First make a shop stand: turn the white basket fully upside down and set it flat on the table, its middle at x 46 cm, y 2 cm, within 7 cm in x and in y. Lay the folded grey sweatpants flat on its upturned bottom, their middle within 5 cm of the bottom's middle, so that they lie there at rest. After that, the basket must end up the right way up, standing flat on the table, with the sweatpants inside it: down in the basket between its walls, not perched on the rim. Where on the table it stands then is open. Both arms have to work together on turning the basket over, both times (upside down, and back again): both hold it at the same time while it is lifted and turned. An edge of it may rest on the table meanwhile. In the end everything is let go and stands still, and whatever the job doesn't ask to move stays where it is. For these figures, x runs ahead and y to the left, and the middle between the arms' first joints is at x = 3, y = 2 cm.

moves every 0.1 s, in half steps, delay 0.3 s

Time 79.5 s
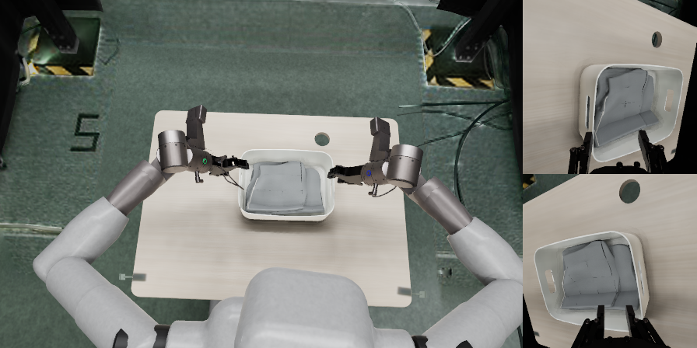C570 R552783344457588521586547479028e626724265 L485783350550585517585448509060e404724276

R498502497
R498502497
R498502497
hold
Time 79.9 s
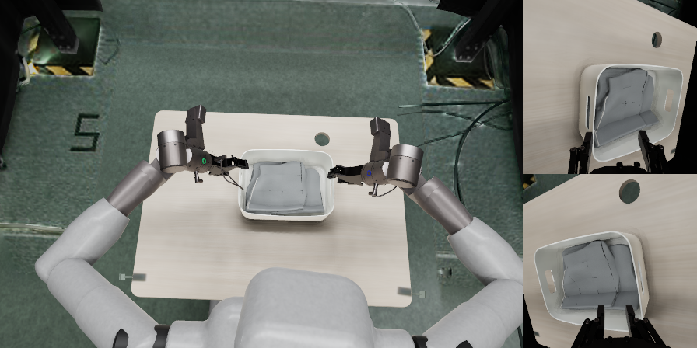C570 R552783344457588521586547479028e626724265 L485783350551584517584447509060e404725276

hold
hold
hold
hold
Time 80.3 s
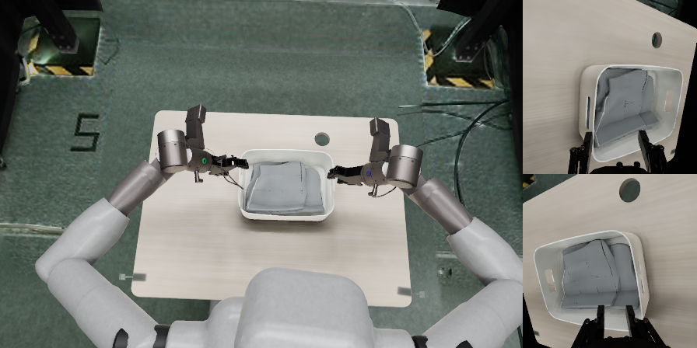C570 R551783344457588521586547479028e626724265 L485783350551584518584447509060e404725276

hold
hold
hold
hold
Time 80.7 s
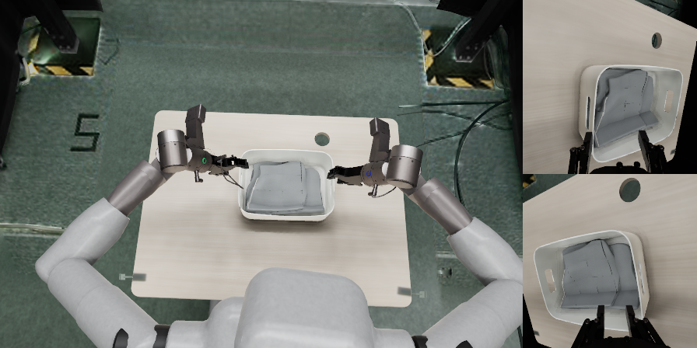C570 R551783344457588521586547479028e626724265 L485783351551584518584447509060e404725276

hold
hold
hold
hold
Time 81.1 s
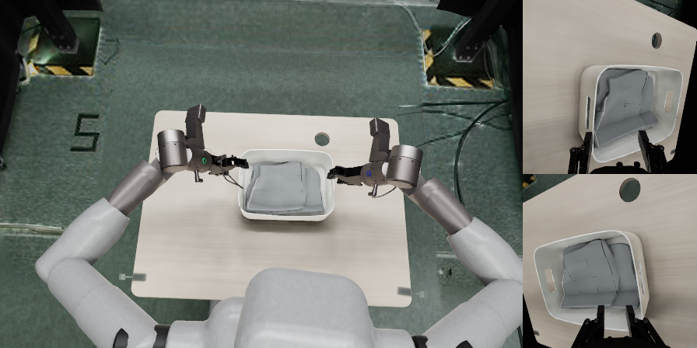C570 R551783344457588521586547479028e626724265 L485783351551584518584447509060e404725276

done
